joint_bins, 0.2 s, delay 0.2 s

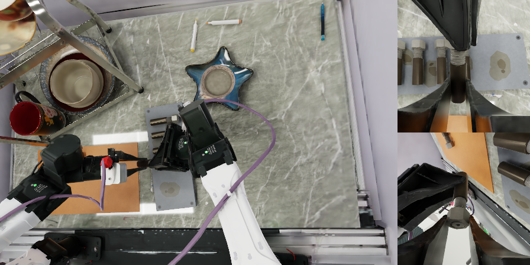R joints 25 107 71 -27 -51 51, 281 -5 136, -7 83 -55, -24 -55 -80, 29. L joints -27 88 48 -5 47 36, 274 46 112, 10 -87 -48, -99 -11 0, 20. Camera 304 -194 707, 10 15 -98, 3 -99 -14

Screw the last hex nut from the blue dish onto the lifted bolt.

128 127 125 128 130 151 0 128 128 128 128 128 127 0
